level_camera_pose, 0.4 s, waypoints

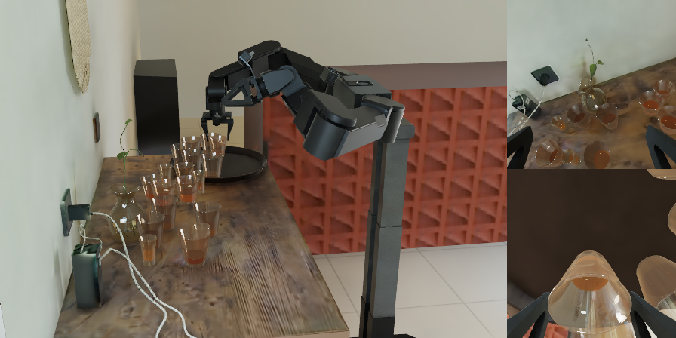R -129 638 2079, 1 100 -1, -100 1 -2, 68. L -70 379 1564, -93 36 -10, 1 30 95, 99. Camera 737, 0 34 94, 100 0 0
R468659770501600499400501498068 L482595641407536490501530595099

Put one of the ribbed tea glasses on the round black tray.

R468663770500600499400500499059
